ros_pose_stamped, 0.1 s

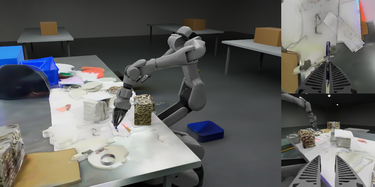R 232 -355 147, 68 68 -28, 71 -71 -1, 46. L 637 343 121, 33 0 -95, -95 0 -33, 6. Camera 965 1685 821, -32 -88 -34, -94 34 0
right_pose: {position: {x: 0.2324, y: -0.3549, z: 0.1471}, orientation: {x: -0.740, y: -0.306, z: -0.552, w: 0.232}}
right_gripper: {position: 0.0463}
left_pose: {position: {x: 0.6375, y: 0.3428, z: 0.1212}, orientation: {x: -0.697, y: 0.698, z: -0.118, w: 0.116}}
left_gripper: {position: 0.0058}

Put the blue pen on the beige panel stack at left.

right_pose: {position: {x: 0.2323, y: -0.3549, z: 0.1470}, orientation: {x: -0.740, y: -0.305, z: -0.552, w: 0.232}}
right_gripper: {position: 0.0458}
left_pose: {position: {x: 0.6459, y: 0.3785, z: 0.1089}, orientation: {x: -0.715, y: 0.679, z: -0.116, w: 0.120}}
left_gripper: {position: 0.0012}
